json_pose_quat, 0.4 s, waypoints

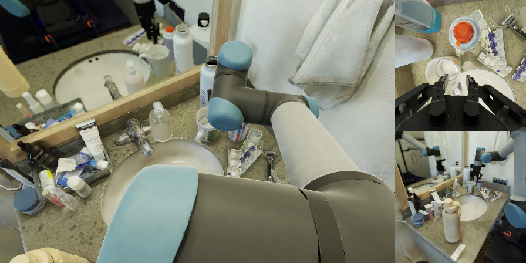R 547 -300 147, 12 -1 -99, -99 10 -12, 38. Camera 185 19 806, 45 -30 -84, -53 -85 2
{"arm": {"position": [0.547, -0.300, 0.147], "rotation": [0.040, -0.668, 0.741, -0.046], "gripper": 0.038}}

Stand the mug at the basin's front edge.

{"arm": {"position": [0.546, -0.300, 0.107], "gripper": 0.039}}
